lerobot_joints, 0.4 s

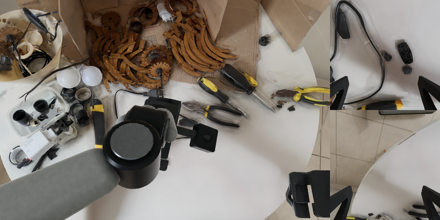R joints -5 74 -7 -141 -23 -50 -92, 310 -185 135, 0 0 -100, 2 100 0, 89. L joints -50 44 -66 -114 -23 46 -70, 430 98 94, 6 -2 -100, -97 22 -7, 89. Camera 280 79 603, 39 1 -92, 1 -100 -1
{"right_j1.pos": -5.0, "right_j2.pos": 73.9, "right_j3.pos": -6.8, "right_j4.pos": -141.2, "right_j5.pos": -23.3, "right_j6.pos": -49.9, "right_j7.pos": -91.8, "right_grip.pos": 99, "left_j1.pos": -49.7, "left_j2.pos": 43.8, "left_j3.pos": -66.4, "left_j4.pos": -113.7, "left_j5.pos": -23.3, "left_j6.pos": 45.6, "left_j7.pos": -70.4, "left_grip.pos": 99}

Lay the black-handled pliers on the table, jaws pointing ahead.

{"right_j1.pos": -5.0, "right_j2.pos": 73.9, "right_j3.pos": -6.8, "right_j4.pos": -141.2, "right_j5.pos": -23.3, "right_j6.pos": -49.9, "right_j7.pos": -91.8, "right_grip.pos": 99, "left_j1.pos": -46.9, "left_j2.pos": 19.8, "left_j3.pos": -60.8, "left_j4.pos": -91.4, "left_j5.pos": -35.1, "left_j6.pos": 36.9, "left_j7.pos": -80.1, "left_grip.pos": 99}
